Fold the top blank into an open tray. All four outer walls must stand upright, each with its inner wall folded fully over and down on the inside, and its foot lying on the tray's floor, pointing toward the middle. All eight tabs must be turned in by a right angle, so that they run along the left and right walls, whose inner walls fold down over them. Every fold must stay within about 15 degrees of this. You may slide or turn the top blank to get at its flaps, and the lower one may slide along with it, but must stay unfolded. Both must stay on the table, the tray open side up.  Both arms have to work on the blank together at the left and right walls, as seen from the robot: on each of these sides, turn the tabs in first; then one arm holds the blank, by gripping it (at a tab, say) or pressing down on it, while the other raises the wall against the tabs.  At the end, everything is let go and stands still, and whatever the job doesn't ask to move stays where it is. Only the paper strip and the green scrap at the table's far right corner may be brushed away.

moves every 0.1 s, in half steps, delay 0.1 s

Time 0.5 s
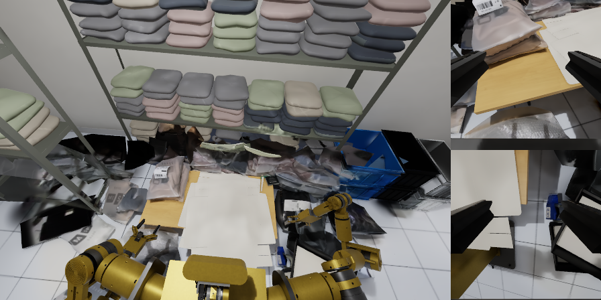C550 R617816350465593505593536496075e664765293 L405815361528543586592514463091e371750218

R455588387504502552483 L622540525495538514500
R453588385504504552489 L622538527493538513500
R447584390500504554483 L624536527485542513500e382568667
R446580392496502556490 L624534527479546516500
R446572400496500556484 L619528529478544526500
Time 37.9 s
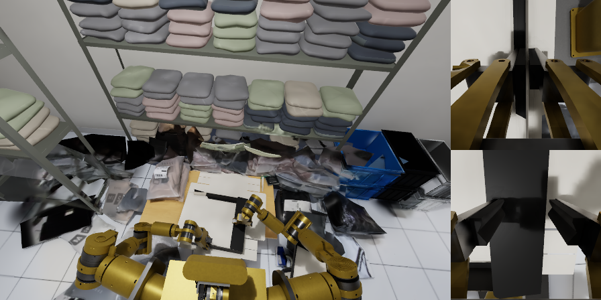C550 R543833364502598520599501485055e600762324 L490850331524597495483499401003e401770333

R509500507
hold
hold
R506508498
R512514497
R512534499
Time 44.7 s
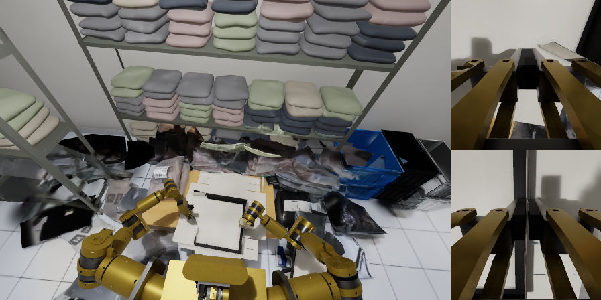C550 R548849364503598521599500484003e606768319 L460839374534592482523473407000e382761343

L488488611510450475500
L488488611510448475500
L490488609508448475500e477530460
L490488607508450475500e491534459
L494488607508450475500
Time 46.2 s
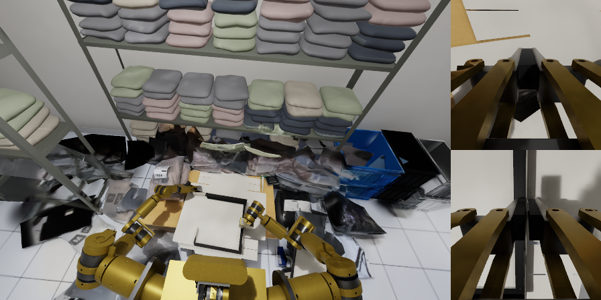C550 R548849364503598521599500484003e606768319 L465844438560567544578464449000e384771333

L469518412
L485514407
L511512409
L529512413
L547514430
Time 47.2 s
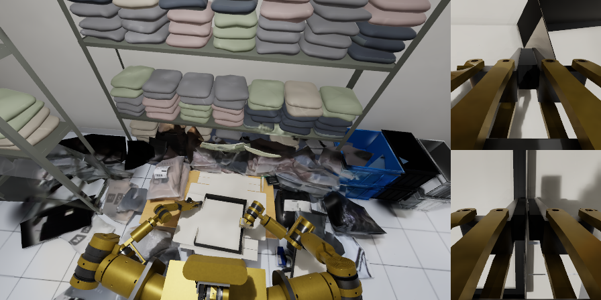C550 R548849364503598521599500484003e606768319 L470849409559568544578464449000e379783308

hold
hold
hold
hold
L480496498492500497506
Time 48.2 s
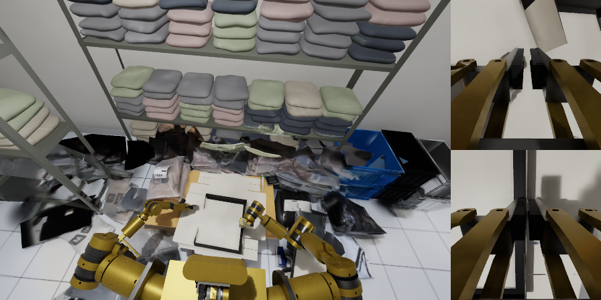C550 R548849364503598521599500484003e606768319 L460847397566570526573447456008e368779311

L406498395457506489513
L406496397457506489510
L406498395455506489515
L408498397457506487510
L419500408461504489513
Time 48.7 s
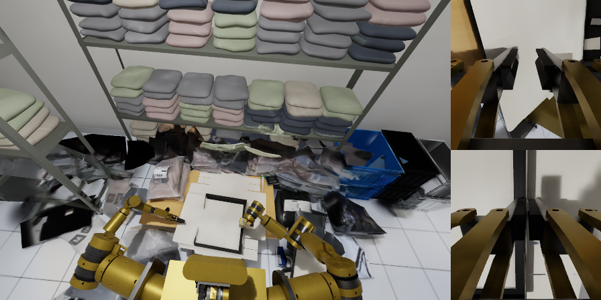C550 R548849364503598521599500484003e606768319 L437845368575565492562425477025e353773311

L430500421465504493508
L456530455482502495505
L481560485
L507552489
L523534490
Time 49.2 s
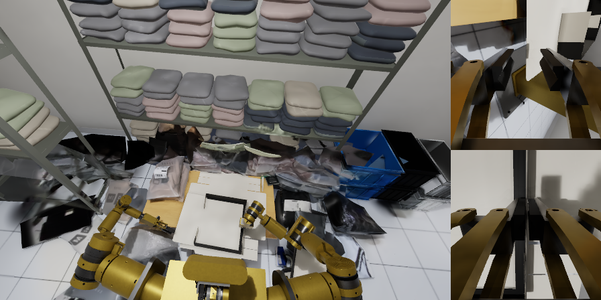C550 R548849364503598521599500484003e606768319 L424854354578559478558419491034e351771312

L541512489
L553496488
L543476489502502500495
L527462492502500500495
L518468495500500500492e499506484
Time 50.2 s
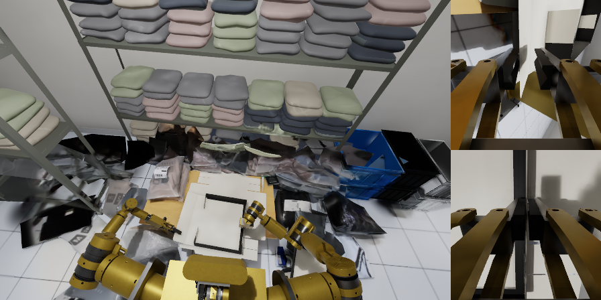C550 R548849364503598521599500484003e606768319 L437847351578559479559419491018e353774308

L500500500500500500492
L500500498500500500494
L500500502500500500495
L500500500500500500495
L500500500500500500495
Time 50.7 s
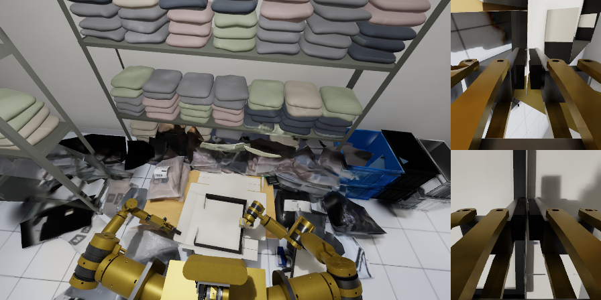C550 R548849364503598521599500484003e606768319 L437847351578559479558419490001e353774307

hold
hold
hold
L504492500501500508506
L508482499503500516500
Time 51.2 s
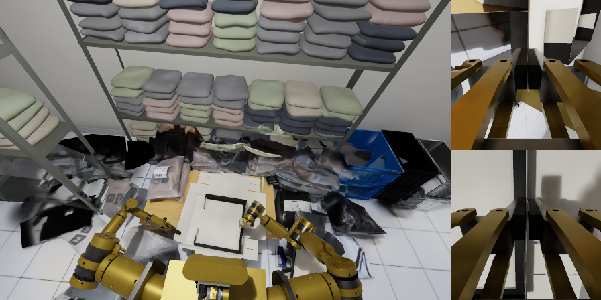C550 R547849364503598521599500484003e606768319 L437847351576561479561421491001e353774309

L518462497507502534500
L526448494510502549500
L542442493514504555500
L550440496514506557500
L564444497514506555500
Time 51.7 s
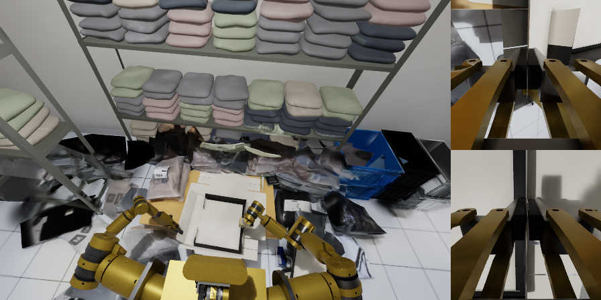C550 R547849364503598521599500485003e606768319 L443836349541589483589456489001e363771318

L574446500516506555500
L584456498514506555500
L590462497514508553500
L588472493512506549500
L580482492510506547500
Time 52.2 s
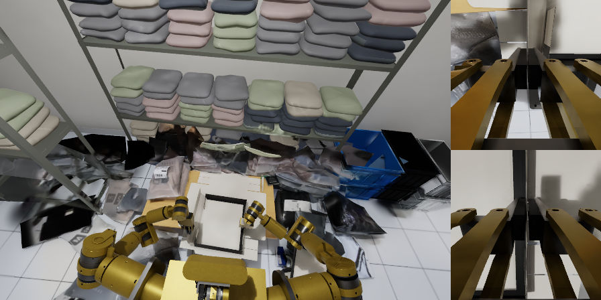C550 R548849364504598521599500485003e606768319 L457828347495599491599504486001e402764339

L556490494506504532500
L536492495503504516500
L514496497500502506514
L504496500500502502507
L514500499500502496518
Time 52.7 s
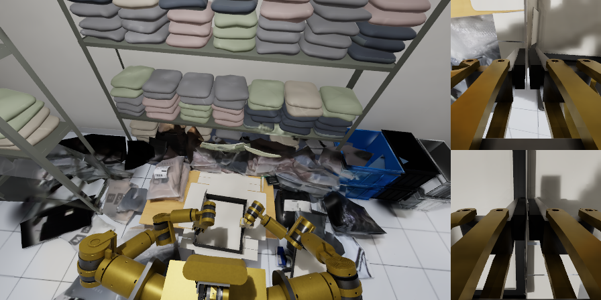C550 R548849364504598521599499485003e606768319 L467826346475597495596524485010e429753339

L528500496499500492513e497486512
L538504495499500490525e497486514
L542506501501502488518
L546518494499500484522
L545528490498500480514
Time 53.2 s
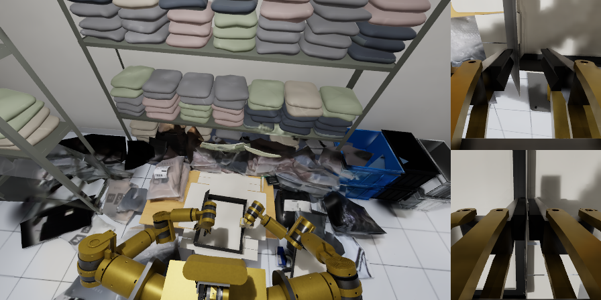C550 R548849364504598521599499485003e606768319 L478828345485599495598514485041e428753340

L537538491499502482512
L529546492497502486506e478516498
L518542495498500494506e488506501
L504536500
L500518504502500500500
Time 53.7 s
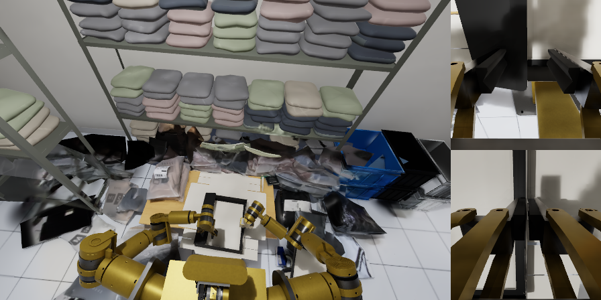C550 R548849364504598521599499485003e606768319 L485838344496600494599503484054e424756340

L500502504
L500480522508500495500
L495466539515500491500
L476478574519502492500
L456494602522502494500e440498529
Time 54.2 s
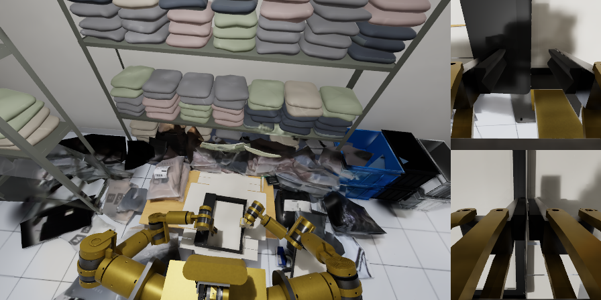C550 R548849364504598521599499485003e606768319 L484834351501600503599500483054e419757341

L446500612524500496500
L446502608524500498500
L460502579516498499500
L474502550510498499500
L488500523
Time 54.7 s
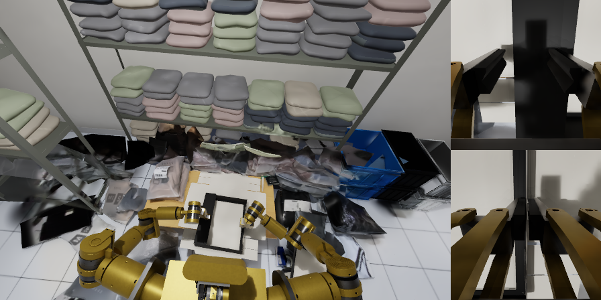C550 R548849364504598521599499485003e606768319 L474834374503598520599500485054e407756346

L494502504
hold
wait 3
L500508500
L500516500
L500534500
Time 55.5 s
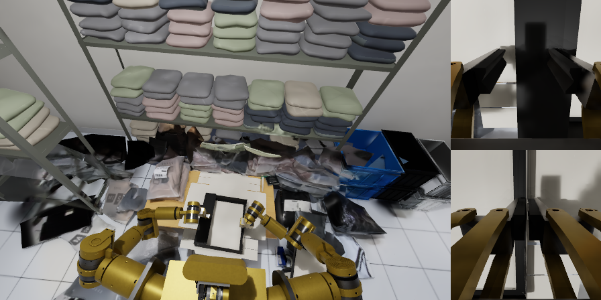C550 R548849364504598521599499485003e606768319 L474835375504598521599500484054e405757345

L500550500
L494554498
L492552497
L492538497498500502494
L492526497498500504494
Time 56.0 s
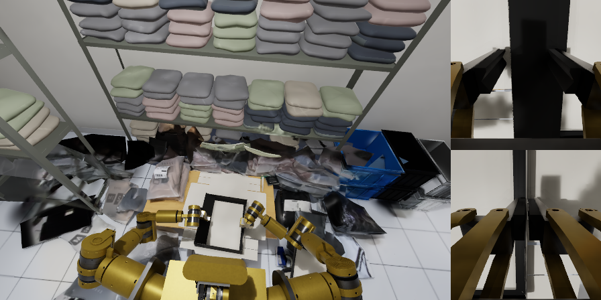C550 R548849364504598521599499485003e606768319 L474846375504598521599500484054e405760343

L494514500500500504489
L494506500502500504489
L494502498503500508489
L494502498501500510489
L498500500501502508489
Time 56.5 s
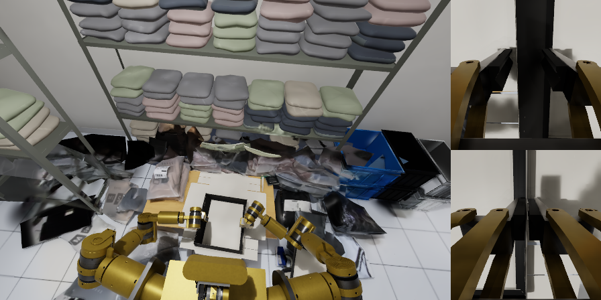C550 R548849364504598521599499485003e606768319 L471849376498598522599506484034e407761342

L498500502501500508489
L498500500503500510489e529500492
L502500500503500510489e533500489
L506502498500500506489
L506500498500500506490
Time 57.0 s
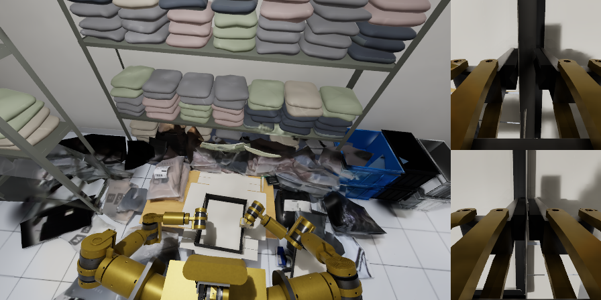C550 R548849364504598521599500484003e606768319 L470850376491597523598513485016e413760341

L502500500500502502492
L502500500500502498495
L496500500497500488495
L494498500496500480500
L490500503497500482500
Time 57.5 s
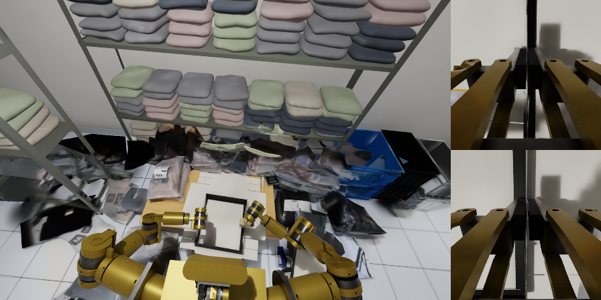C550 R549849364504598521599499485003e606768319 L470850376494597522598510484002e412760341

L490502501497500486500
L494502500500500494504
L496502500
hold
hold
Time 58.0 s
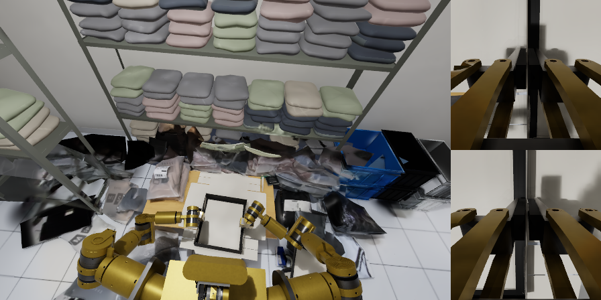C550 R548849364503598521599500484003e606768319 L469850376502598521599502484002e403762341

hold
R500498504500500500507 L500496502500500500507
R501494508 L501494508
R504492530 L504492530
R508492550 L510492549
R511494569 L511494569
R514496579 L514496579
R512498579 L514496579
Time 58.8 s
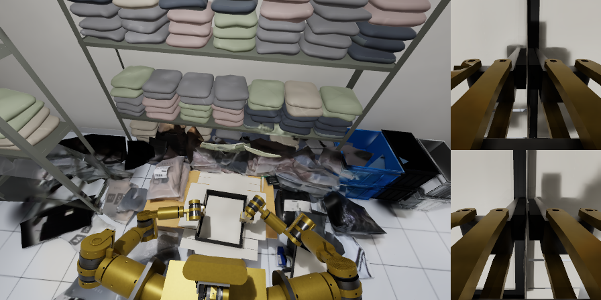C550 R549848375503598521599500485003e605764323 L471849387502598521599502484002e406758344

R512500575 L514496575
R510502549 L508502552
R504506528 L506504528
R501508510 L503506510
R500504502 L500504502
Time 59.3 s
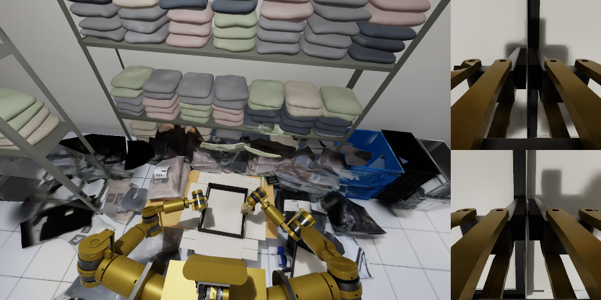C550 R552849388504598521599500485003e603759328 L473850400502598521599501484002e413753347

Le502508494
hold
hold
hold
hold
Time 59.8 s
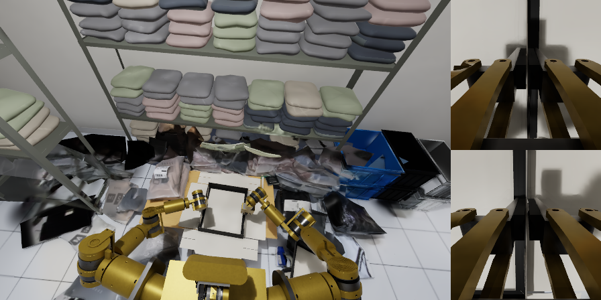C550 R552849388504598521599500484003e603759328 L473850401502598522599501484002e413753347

R500500500500500498514 L500500500500500500514
R500500500500500498505 L500500500500500500506
R500498500500500500514 L500498500500500498515
R500496500500500500510 L500496500500500498510
R499462492500500500525 L497462492500500500525
R497426484500500500518 L499426484500500500518
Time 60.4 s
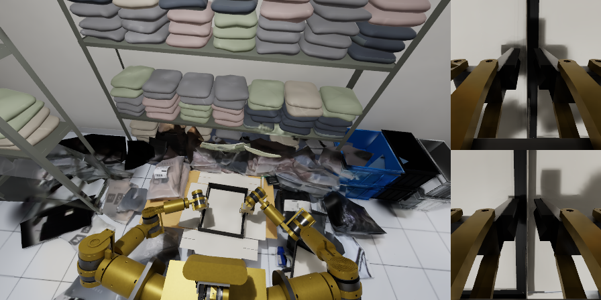C550 R551846387504598520599500484026e604759328 L473847399502598521599502483024e411753347

R501412488502498502528 L497412488500500496528
R505414488502498506519 L491414489500500494519
R533428485503500516528 L465426493499500482529
R555440484504502526518 L448438496498500472519
R573452484504502528527 L428450500498498472527e372530484
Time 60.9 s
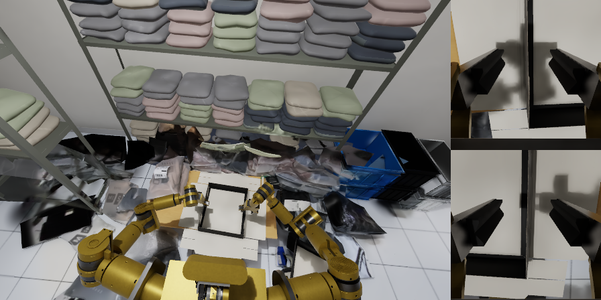C550 R553827383493597522599510486063e613757330 L470828395511597520598492483062e401751350

R573456484504502526518 L430452499496498472518e384528475
R559470489503502516517 L448466498496496480517
R544482495503502510508 L462478501499496488508
R520494496 L484490499500500494505
R512502499 L494496500
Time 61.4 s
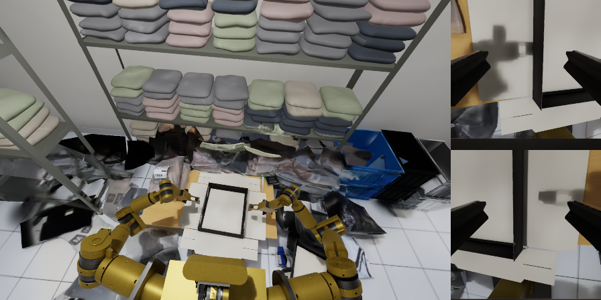C550 R567818379477594524595527486090e637760324 L457819395528594517595474485089e378756347

hold
hold
hold
hold
hold
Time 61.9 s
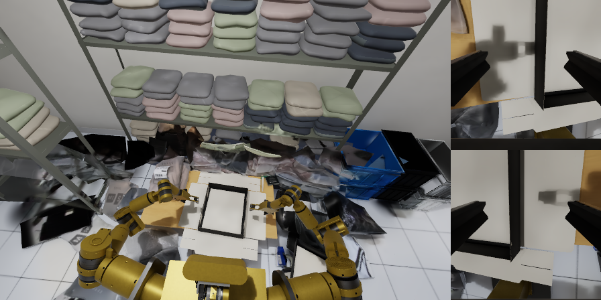C550 R567818379477594524595527486090e639760324 L457819395528594517595474485089e377756346

hold
hold
hold
hold
hold
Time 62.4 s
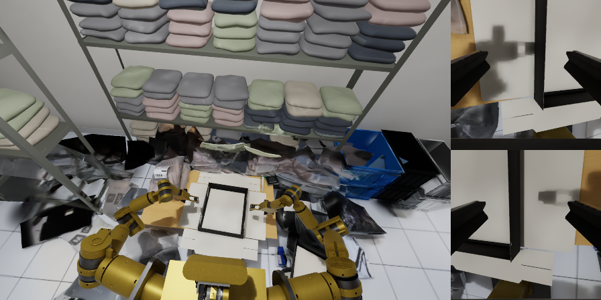C550 R567818379477594524595527486090e639760324 L457819395528594517595474485089e377756346

hold
hold
hold
hold
hold
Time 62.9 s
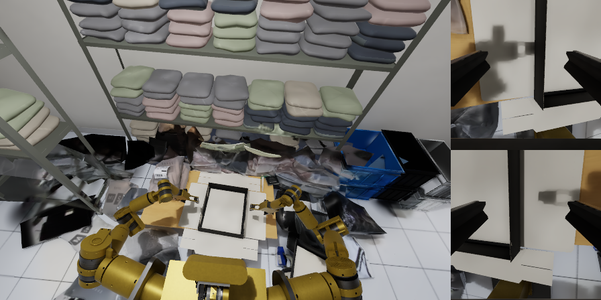C550 R567818379477594524595527486090e639760324 L457819395528594517595474485089e377756346

done
